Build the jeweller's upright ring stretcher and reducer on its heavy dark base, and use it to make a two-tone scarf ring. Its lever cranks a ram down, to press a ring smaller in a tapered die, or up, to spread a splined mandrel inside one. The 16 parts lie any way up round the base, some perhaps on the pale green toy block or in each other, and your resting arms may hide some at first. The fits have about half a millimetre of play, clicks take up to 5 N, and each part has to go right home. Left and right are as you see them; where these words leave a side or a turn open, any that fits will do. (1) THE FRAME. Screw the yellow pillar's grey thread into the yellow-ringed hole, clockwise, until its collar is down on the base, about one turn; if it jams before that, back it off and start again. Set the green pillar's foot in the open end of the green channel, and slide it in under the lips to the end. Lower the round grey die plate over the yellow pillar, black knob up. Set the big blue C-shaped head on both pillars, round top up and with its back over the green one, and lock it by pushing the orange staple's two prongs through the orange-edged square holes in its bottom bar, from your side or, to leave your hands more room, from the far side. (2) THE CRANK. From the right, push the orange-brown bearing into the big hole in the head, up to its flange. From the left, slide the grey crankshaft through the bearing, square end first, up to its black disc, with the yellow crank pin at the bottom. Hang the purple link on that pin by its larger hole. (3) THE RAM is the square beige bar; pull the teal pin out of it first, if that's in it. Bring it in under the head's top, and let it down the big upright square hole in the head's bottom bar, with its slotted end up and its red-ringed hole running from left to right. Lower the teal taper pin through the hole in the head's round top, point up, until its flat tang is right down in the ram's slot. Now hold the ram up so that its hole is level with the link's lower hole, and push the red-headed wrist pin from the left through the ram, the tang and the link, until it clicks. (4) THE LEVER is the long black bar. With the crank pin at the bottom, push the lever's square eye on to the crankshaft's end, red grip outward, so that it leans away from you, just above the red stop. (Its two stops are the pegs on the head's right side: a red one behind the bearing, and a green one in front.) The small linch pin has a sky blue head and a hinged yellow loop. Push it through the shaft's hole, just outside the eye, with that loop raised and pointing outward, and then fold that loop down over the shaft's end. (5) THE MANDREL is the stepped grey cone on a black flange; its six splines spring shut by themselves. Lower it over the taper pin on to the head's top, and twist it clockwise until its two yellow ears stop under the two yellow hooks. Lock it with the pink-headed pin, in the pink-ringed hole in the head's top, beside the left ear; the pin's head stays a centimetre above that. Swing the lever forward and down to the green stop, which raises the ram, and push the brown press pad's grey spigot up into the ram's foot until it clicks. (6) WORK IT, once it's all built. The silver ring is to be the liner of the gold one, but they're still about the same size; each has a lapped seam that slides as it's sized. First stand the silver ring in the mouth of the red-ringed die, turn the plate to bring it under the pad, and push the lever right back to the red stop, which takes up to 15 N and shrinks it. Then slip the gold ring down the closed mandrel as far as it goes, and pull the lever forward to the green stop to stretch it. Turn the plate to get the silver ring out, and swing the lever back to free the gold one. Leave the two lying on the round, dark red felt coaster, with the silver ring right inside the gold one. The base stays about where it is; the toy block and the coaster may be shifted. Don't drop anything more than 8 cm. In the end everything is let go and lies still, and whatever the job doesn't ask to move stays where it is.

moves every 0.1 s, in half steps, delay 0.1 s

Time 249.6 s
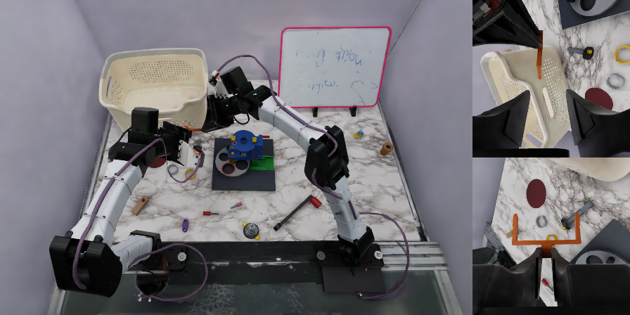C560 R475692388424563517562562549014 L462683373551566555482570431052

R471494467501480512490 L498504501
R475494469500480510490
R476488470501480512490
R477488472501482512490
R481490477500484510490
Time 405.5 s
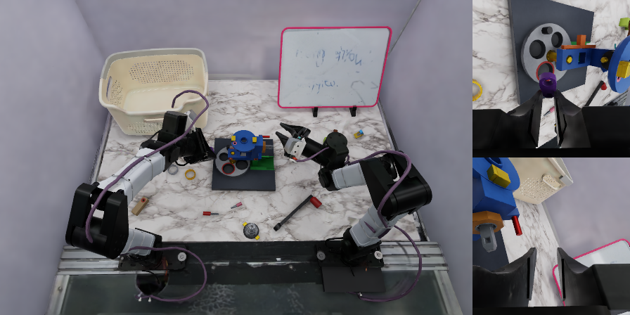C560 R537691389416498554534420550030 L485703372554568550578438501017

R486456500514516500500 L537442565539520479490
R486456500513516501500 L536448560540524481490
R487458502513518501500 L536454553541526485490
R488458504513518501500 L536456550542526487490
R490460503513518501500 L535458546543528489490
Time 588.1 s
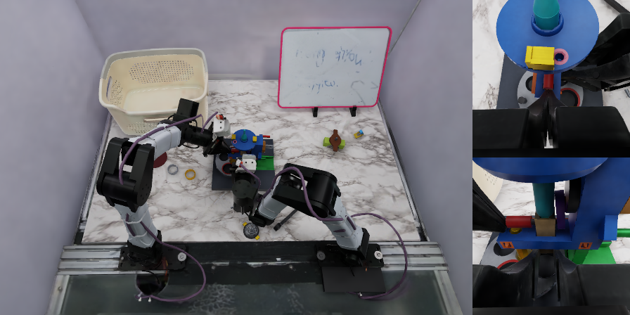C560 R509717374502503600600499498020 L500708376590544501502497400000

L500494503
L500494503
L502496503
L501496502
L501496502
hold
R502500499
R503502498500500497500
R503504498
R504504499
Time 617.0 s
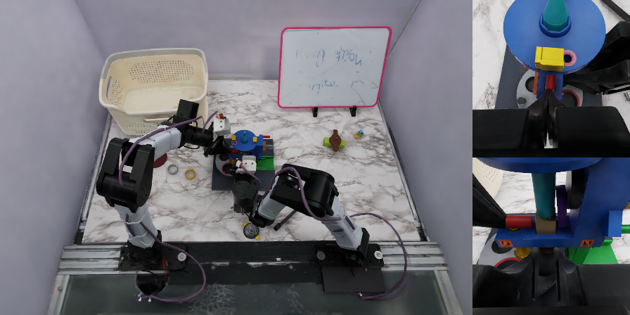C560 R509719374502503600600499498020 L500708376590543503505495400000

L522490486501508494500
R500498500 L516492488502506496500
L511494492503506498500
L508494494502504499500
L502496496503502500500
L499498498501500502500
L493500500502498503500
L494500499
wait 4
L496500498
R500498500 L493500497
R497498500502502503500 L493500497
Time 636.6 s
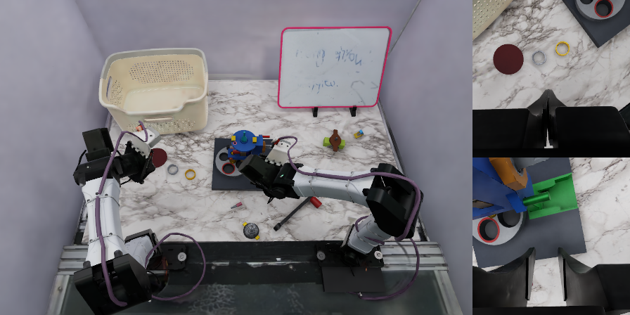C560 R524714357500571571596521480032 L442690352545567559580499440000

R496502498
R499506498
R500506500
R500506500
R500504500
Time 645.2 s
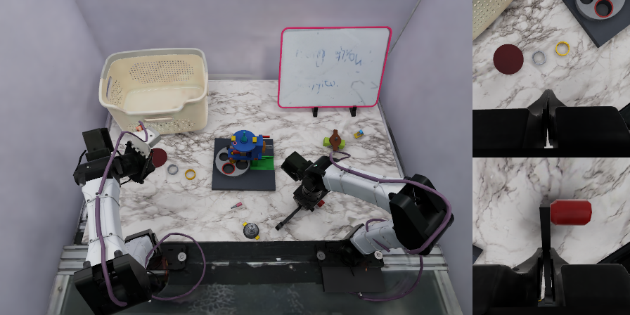C560 R559725334520597516566499425010 L442690352545567559580499440000

hold
hold
hold
hold
R491492519506492501490 L517508503500510503500
R483484534512484503490 L532514507499520506500
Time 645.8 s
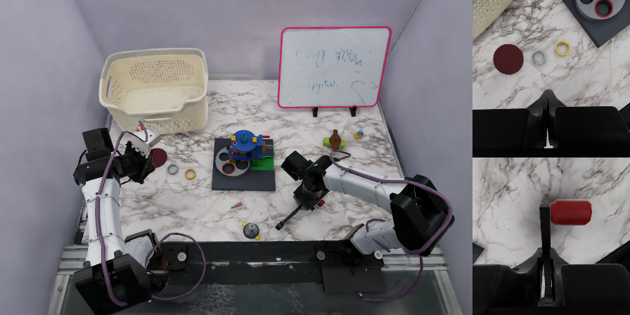C560 R559725334520597516566498425010 L442690352545567559580499440000

R475470557521474505490 L554526513500534510500
R470462575528466505490 L565536515500542514500
R479468567524472503490 L547532513502532513500
R482462577530470501490 L546538509502530513500
R482458582533468498490 L549542507503532515500
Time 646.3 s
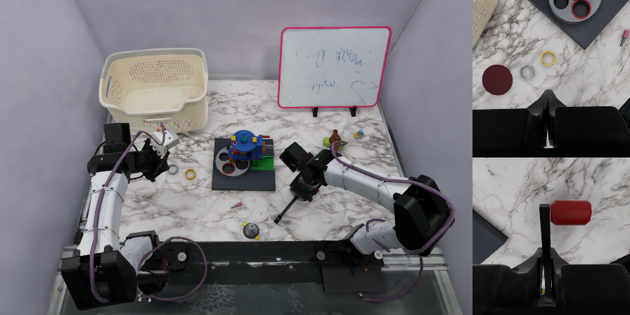C560 R554719342513596527577507437010 L453693354555569547564501423000

R485462572530474498490 L543536506503528515500
R482454582535472497490 L553540502503532515500
R483448586536472496490 L554544500504534516500
R487454578534476496490 L546540499505528514500
R486448587537474493491 L554544493505534514500
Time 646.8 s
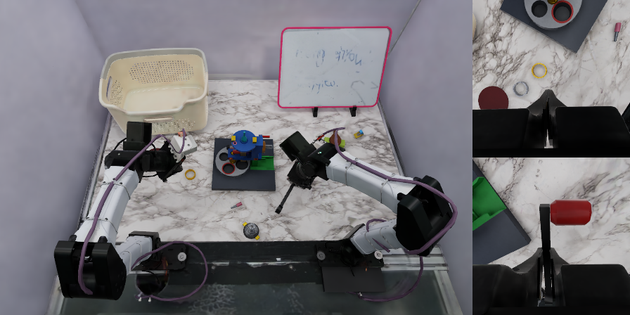C560 R551712353507591542587515453010 L466699353560572535544506410000

R486446591540472491490 L557544491508534514500
R488452580536478492490 L547538493507530513500
R490446589540478491490 L556542485508534514500
R492442592543478489490 L556542485508534514500
R493448583539482489490 L547538483508528514500
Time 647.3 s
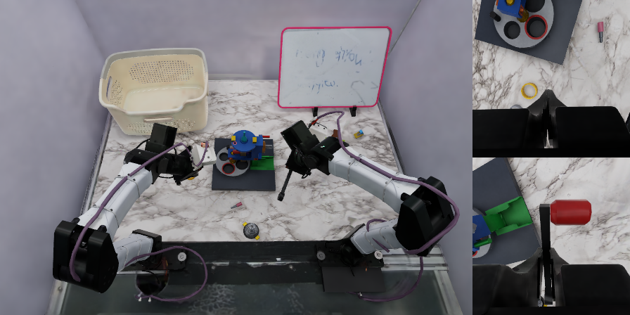C560 R549705363503583556594517469010 L476704351563574524524511404000

R493440589543482489490 L554542476507532513500
R492432595547482486490 L553542474509534513500
R495440585541486488490 L544538479510528510500
R495432590544486486490 L550542467511532512500
R498428593546486485490 L550542464511534512500
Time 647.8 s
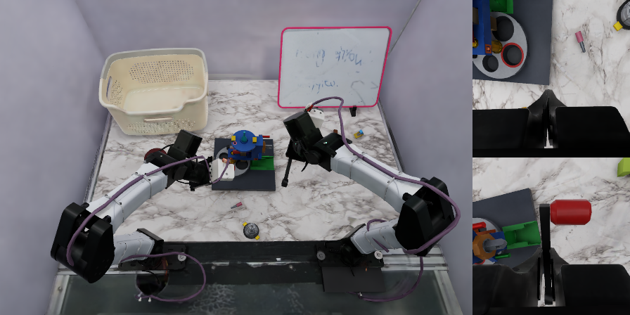C560 R549697374500572569598515484010 L488709345563577512502515401000

R498438583541490485490 L544536469510530510500
R499430587544492483491 L548540463510534510500
R499424592548492481490 L547542459513534511500
R499432582543494484491 L539538465514528509500
R477428578541496485491 L543538467520532510500
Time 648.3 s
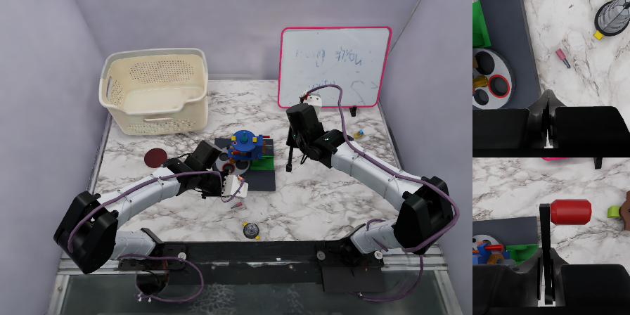C560 R549688384500558581600506496010 L499714337561579501477519404000

R454428573539498486490 L541534478527530510500
R453440561535500490490 L530528491523522508500
R451454545528500497490 L531524502531520509500
R459468529520504500490 L530518521539516509500
R460472526517506503490 L534510540551514510500
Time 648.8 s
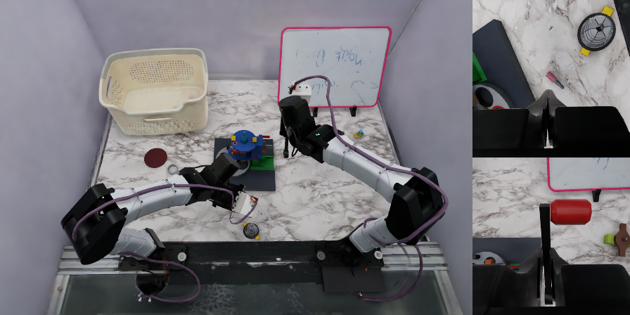C560 R544683391502549587600498499010 L506718334559581503462530412000

R451474525515506504490 L536502550556514509500
R464480521513506505490 L532488565562508507500
R478482518513506505490 L532478573563504506500
R490484517512508506490 L535466576566500507500
R492484516512508506490 L535456576568498505500
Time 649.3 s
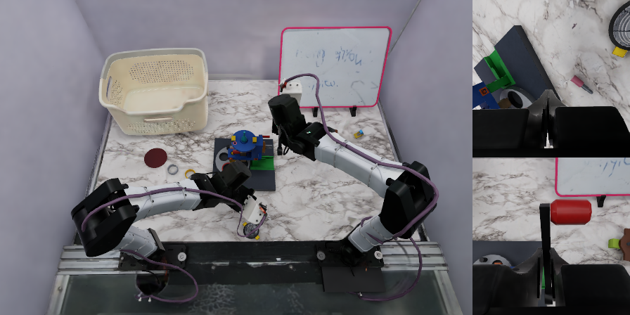C560 R539681392502547588600496500010 L512718342555580522454552428000

R492484516510506507490 L536446575567496504500
R489484515510506507490 L539432575568494503500
R489486515510504507490 L540422572569492500500
R488486514510504507491 L542416568569490500500
R491488509507502507491 L538410564569486500500
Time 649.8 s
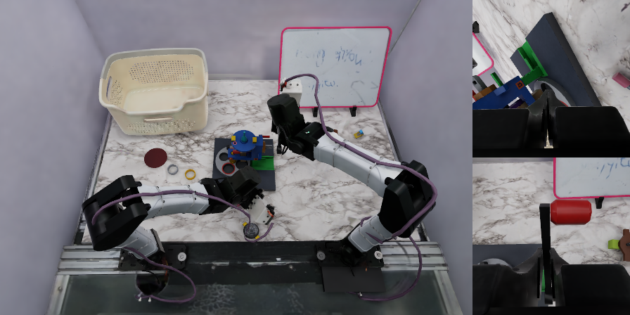C560 R538681393503545589600498498010 L517713351552572547449570449000

R496492505505502504491 L535406559569484500500
L525420546554486496500
L518420539549484497500
L513422532546484496500
R500504497 L514424527545482497500
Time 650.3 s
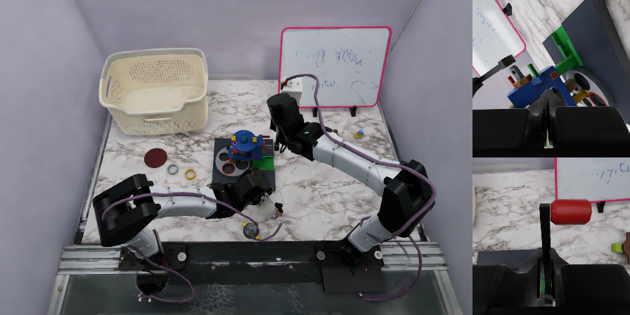C560 R537679394503542591600500496010 L521704358547557567449580469000

R500504497 L512436521536486496500
R500504497 L510438517531484495500
R500504497 L506440515528484495500
R502504499 L507442513527486493500
R502504499 L507446510525486494500
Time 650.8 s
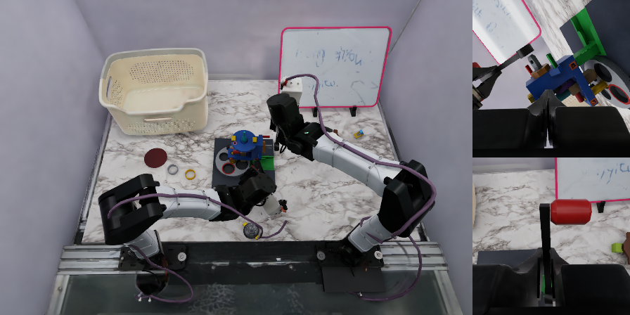C560 R537679394503542591600500496010 L523698359544547577449583478000

R502504499 L504448509525486494500
R502504499 L504450509526486496500
R502504499 L505454506523486494500
R502504499 L503458508518488494500
R502504499 L503464505513490493500
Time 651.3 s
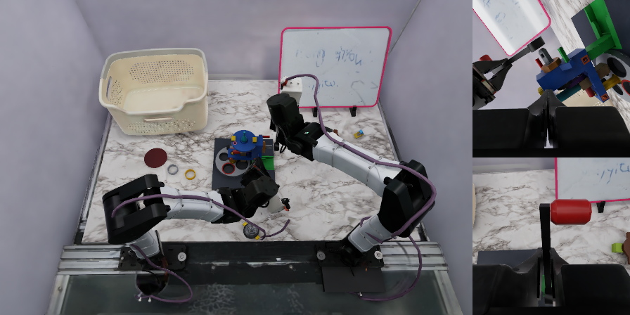C560 R537679394503542591600500496010 L523695360540540582448584484000

R502504499 L503468505511492492500
R502504499 L502470503510492493500
R502504499 L502472503510492493500
L502478503508494494500
L501484502504496495500
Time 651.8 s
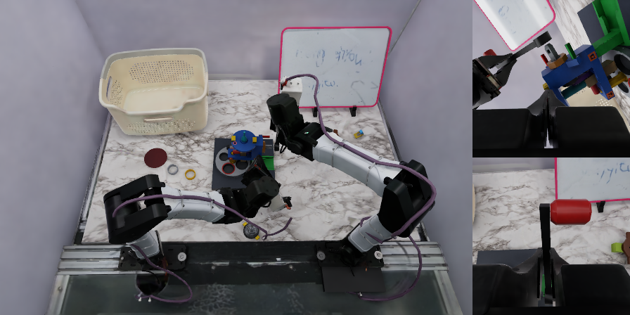C560 R537679394503542591600500496010 L524692361539536585450586486000

L500492500
L500498500
hold
hold
hold
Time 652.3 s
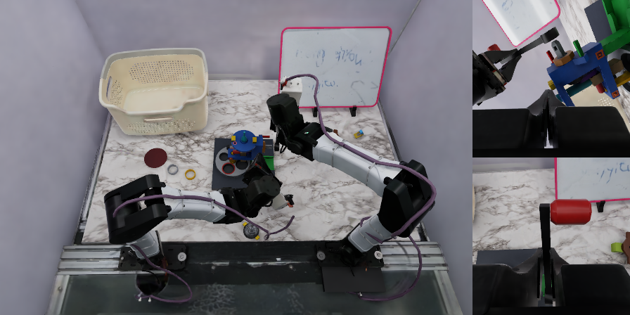C560 R537679394503542590600500496010 L524690361538535586451586487000

hold
L499504498
hold
hold
hold
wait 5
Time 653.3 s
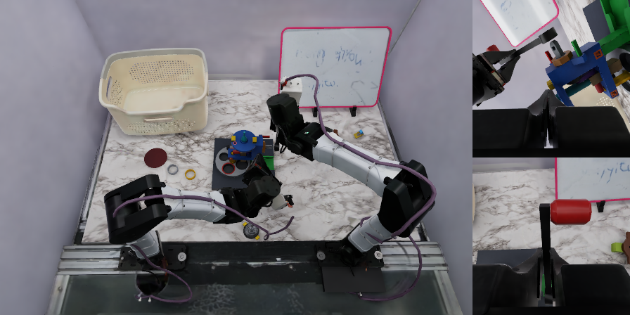C560 R537679394503542590600500497010 L524691361538535585451586486000

hold
R501502502
R504502502
R498502501
R493500500
R490502500
R491500501
R488496501
R486492500
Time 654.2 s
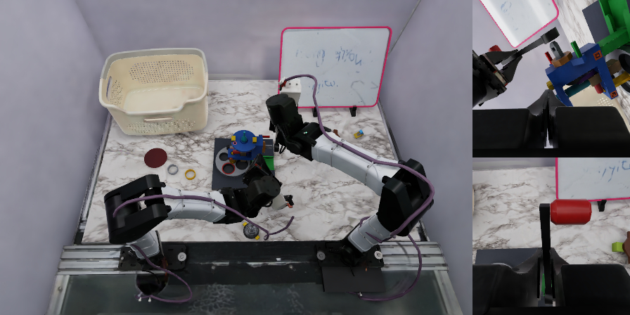C560 R537681394503544590600499497010 L524691361538536585451586486000

R484490502
R482486503
R485482503
R488476504505502504490
R491472504506502505490
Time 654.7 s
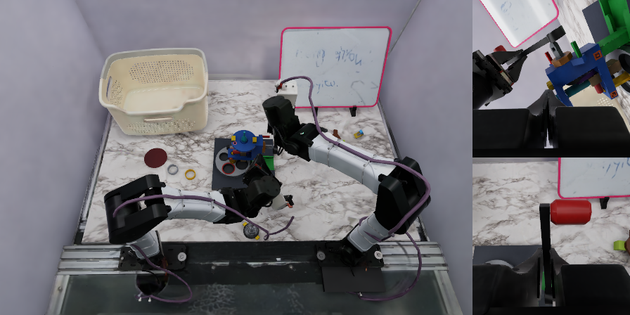C560 R536683393503545589600497498010 L524691361538536585451586486000

R492472506506502505490
R492472506506504505490
R492472506506504505490
R492474506506502505490
R494482505506502505490
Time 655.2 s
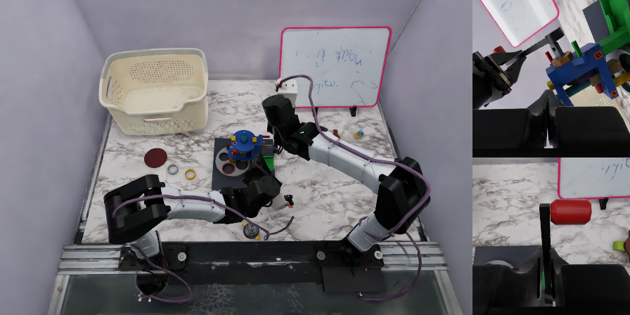C560 R536681394504544590600498497010 L524691361539535585451586486000

R492490503503500505490
R492490503
R492492503
R494492502
R494494502
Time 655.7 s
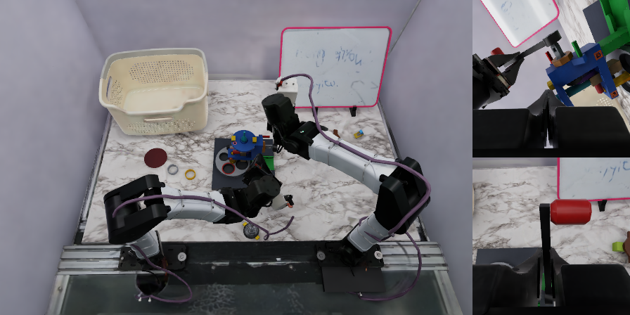C560 R535680394503543590600499497010 L524691361539535585451586486000

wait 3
R499504506496500501490
R497508510491500501490
R494508509490500500490
R495510506490500503490
R494504499494500502490
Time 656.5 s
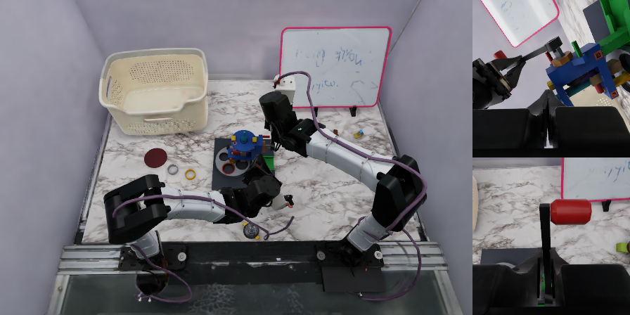C560 R533680395502545589600500498010 L524691361539535585451586486000

R498502494497500500490
R498496494504500499490
R497492492509500499490
R496488488516500498490
R495486486520502498490
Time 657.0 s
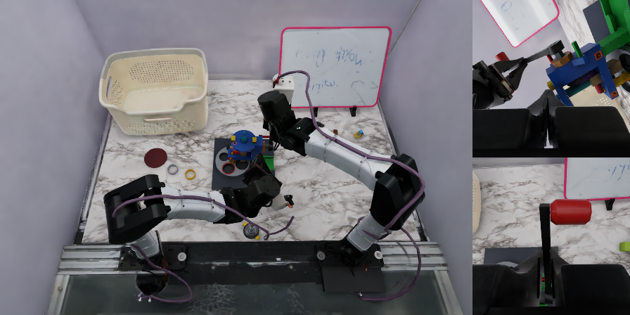C560 R531680395501545589600501498010 L524691361539535585451586486000

R500484483523502498490
R510484483524504495490
R508488484519504496490
R505490487515502497490
R504494492508502497490
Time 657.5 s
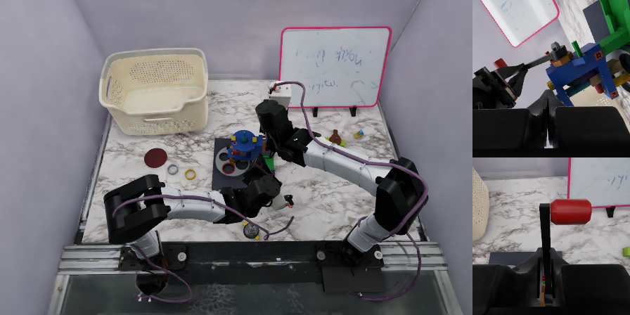C560 R529678393501534594600500498010 L524691361539535585451586486000

R503498493
R502500499498502501490
R501502504493502500490
R498502504493500500490
R494502502
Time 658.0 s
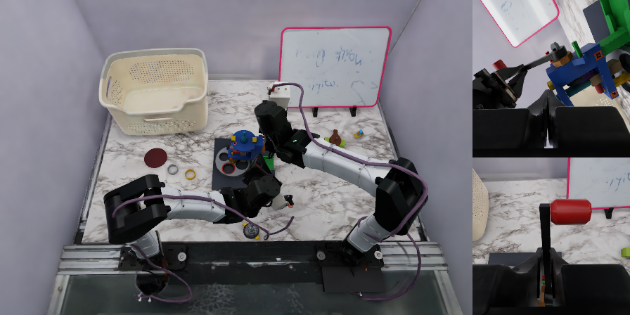C560 R529678393502535594600499498010 L524691361539535585451586486000

R496502501
hold
hold
hold
hold
hold
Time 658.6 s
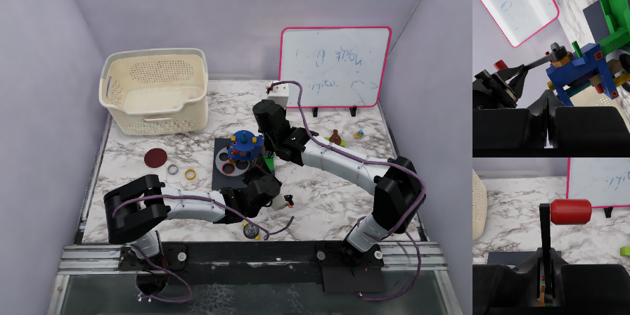C560 R529678393503536593600498498010 L524691361539535585451586486000

hold
hold
R499504506494500502490
R500508510490500503490
R500508510488500501490
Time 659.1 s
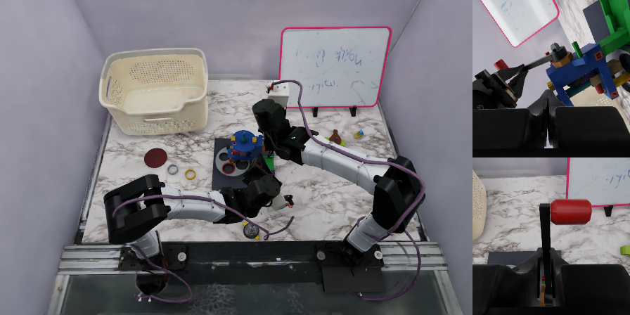C560 R529679393503538592600499497010 L524691361539535585451586486000

R501512509486500500490
R501514509483500500490
R503512508486500500490
R502510503491500501490
R502506499
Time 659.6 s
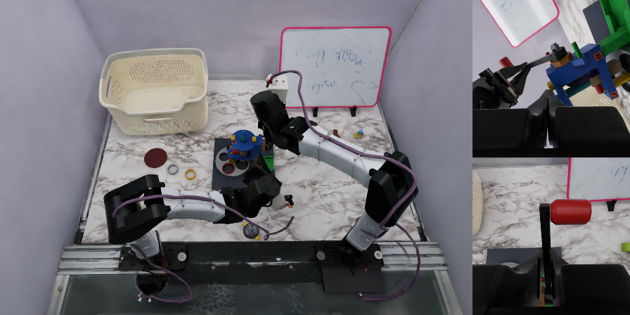C560 R529680395503546589600499497010 L524691361539535585451586486000

R502504499
hold
hold
R502502499500500500518
R502502499500500500518
R502502499500500500516
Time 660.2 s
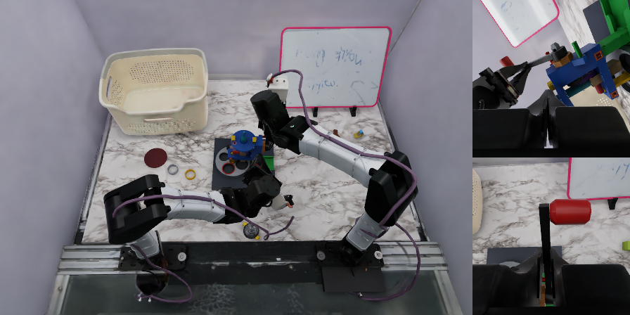C560 R528680395501546589600502498025 L524691361539535585451586486000

R509504499498500494500
R512506496499500491500
R512506496499500491500
R512506496499500491500
R512506496497500492500
R510506497497500492500
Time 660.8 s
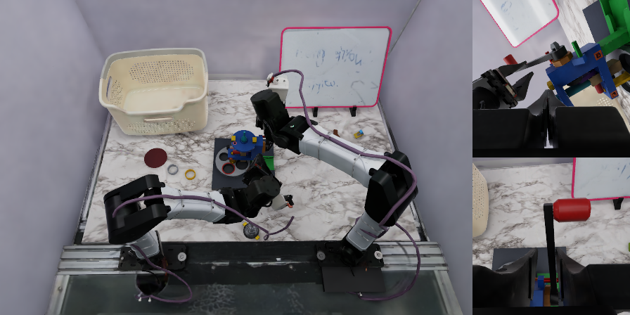C560 R527680395500546589600503498027 L524691361539535585451586486000

R509506496498500494500
R506504495
R505502497
R506502498
R506502498
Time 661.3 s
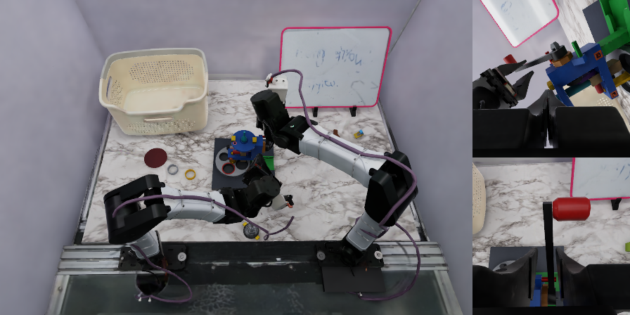C560 R528681395501547588600500499027 L524691361539535585451586486000

R504502499
hold
hold
hold
R502486472 L499496506497502495500
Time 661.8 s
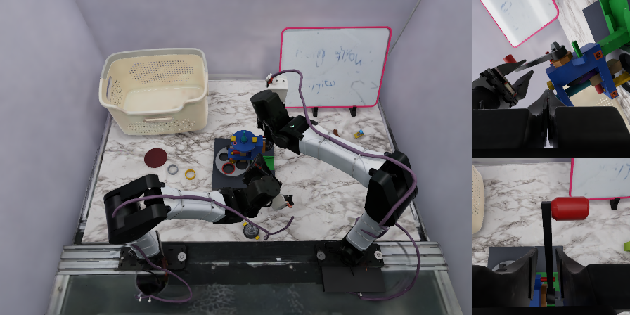C560 R528681395501547588600500498027 L524691361539535585451586486000

R500472446 L500492510490504490500
R500464438 L503490510489506488500
R499460437500502503500 L502484513478510479500
R508470443497508502500 L502482516471512474500
R535492480491522501500 L504482512469514473500
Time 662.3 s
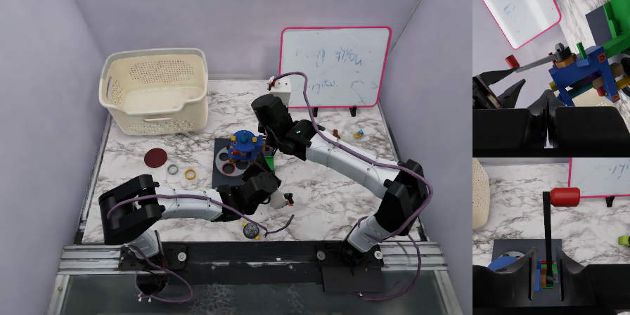C560 R529674386501546589600500499027 L524689362544537581457589482000

R554500513488534504500 L509480506471514477500
R551496530489532505500 L516486501477512482500
R560502546489538508500 L517484500478512484500
R564518548487540507500 L514478502480510482500
R551524540487534507500 L511474505483508483500
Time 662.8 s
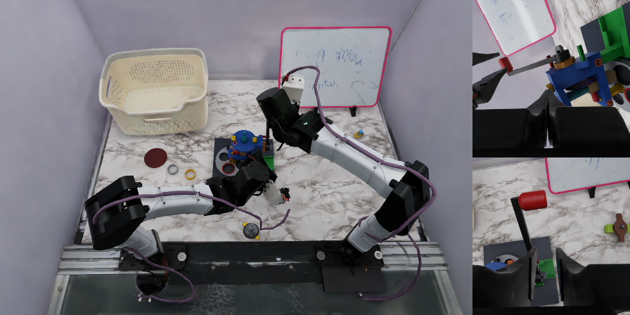C560 R539673389516551584598501481027 L523689362552543573464589473000

R556528541487536507500 L511466505484506482500
R558528540489538508500 L511466502482508481500
R551522537491534509500 L511470502484506484500
R560530538493536507500 L508468501483506483500
R563536536493538507500 L508466501483506483500
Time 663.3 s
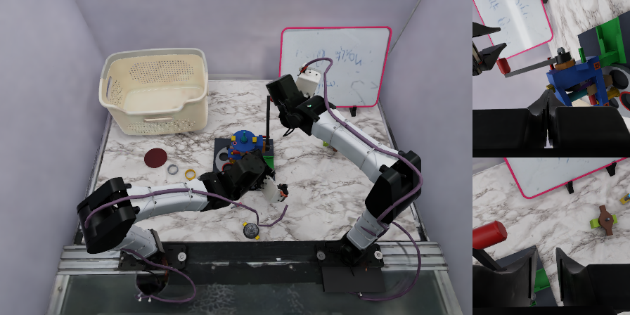C560 R552678396532557576592502460027 L523686362558545568470589466000

R556534534493534507500 L508468501483506483500
R562538534493538507500 L506466501483508483500
R565540532493538507500 L506466498483508483500
R560538528495536506500 L506468498483508483500
R567542528495538506500 L508464497483508483500
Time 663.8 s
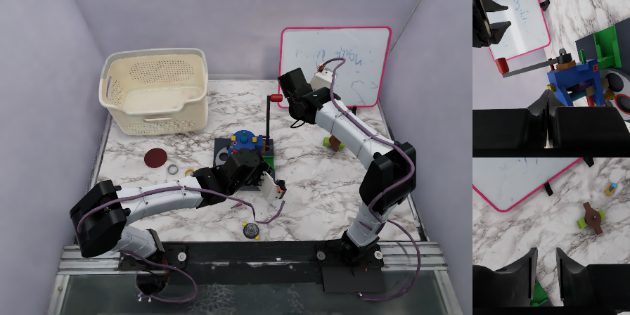C560 R565684401545562564581502441027 L522684361563547563475588460000

R569544524495540506500 L508464494482508481500
R565538522496538505500 L506466495483508483500
R571540520496538505500 L505464494483508483500
R573542516496540505500 L504464492481508484500
R568538515498538504500 L504464492481508484500
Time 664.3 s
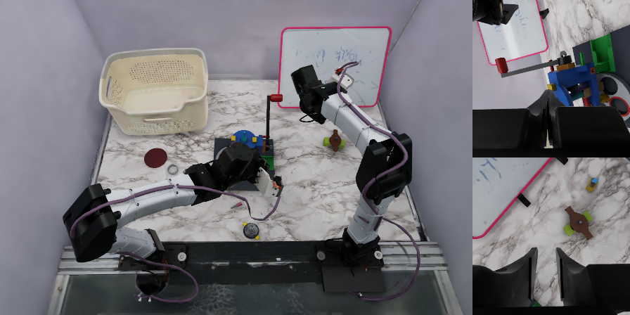C560 R579692404556565551566502425027 L521682360568547557480586453000

R574542514497540502500 L503462490481508484500
R576544510497540502500 L503462490481508484500
R572540508497538502500 L503464490482508486500
R577540504497538502500 L500466490481506484500
R579542500497540502500 L496466488481506484500
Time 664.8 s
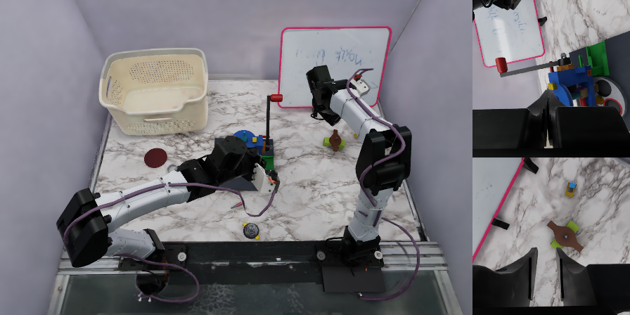C560 R593699404564568535547501412027 L520679359572547551484583446000

R574540501497538502500 L496466488480506485500
R576548502496532501500 L495466489480506485500
R575554505497526500500 L496466488480506485500
R573560506497522500500 L495468489480506485500
R565564512499516498500 L468470493471502484500
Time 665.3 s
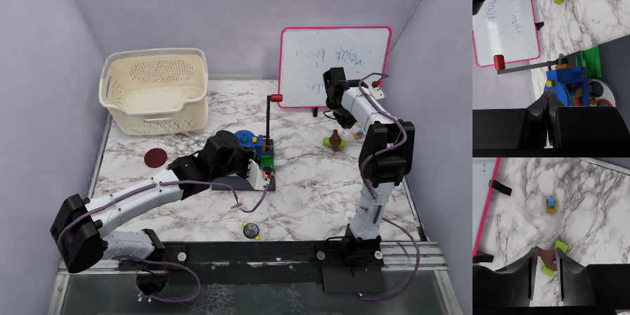C560 R608705405569569523530502405027 L517677357575548545488578438000

R555572512497510500500 L444470501463496482500
R534562510494504499500 L450474502467496484500
R527554510 L448484503469492488500
R525550514 L448500503470490492500
R528554512 L437510511469484495500
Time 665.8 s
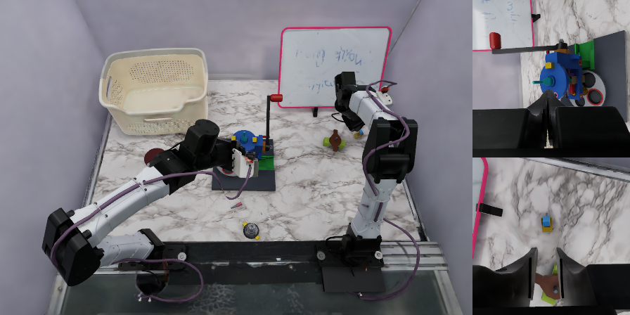C560 R616712406570568520525503403027 L506675360575549544498568427000

R522550506493498500500 L424514515469480495500
R513544501493498500500 L424516510469480495500
R502534499494498502500 L429520507469480495500
R497528500494498502500 L427524501468478493500
R497526500494498502500 L426528496467478494500
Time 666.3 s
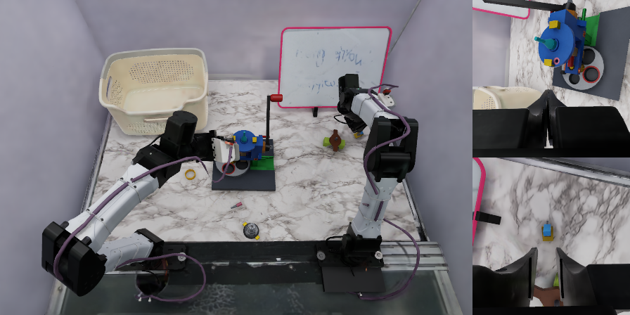C560 R619715407571568520525503403027 L490678365568554550513558420000

R498526497492500503500 L431528493468480493500
R498526497492500503500 L429532487467478492500
R498522497495500503500 L427534481465476488500
R497510500 L439534477467480489500
L436536472465478488500
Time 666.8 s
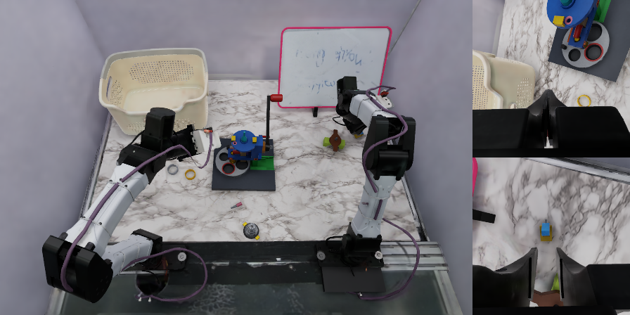C560 R619719407570569518525500403027 L473680368559558556531547418000

R500496500 L437540467462476485500
R500496500 L448536469466480487500
R500496500 L445536461466476483500
R502494499 L444534456465476478500
R502494499 L434536449463468475500
